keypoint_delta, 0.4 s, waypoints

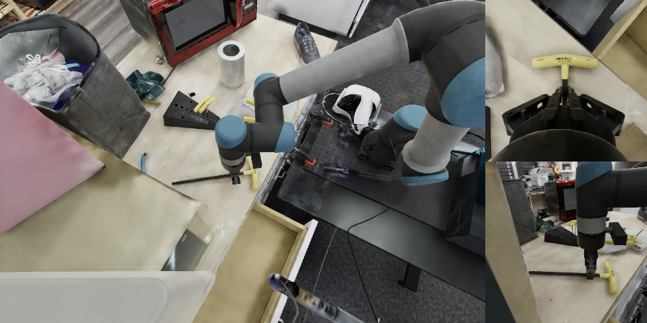R -28 776 295, 1 100 0, 15 0 -99, 12. Camera 798, 0 92 40, 100 0 0

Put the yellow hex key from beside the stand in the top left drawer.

R515457503501500487500500511
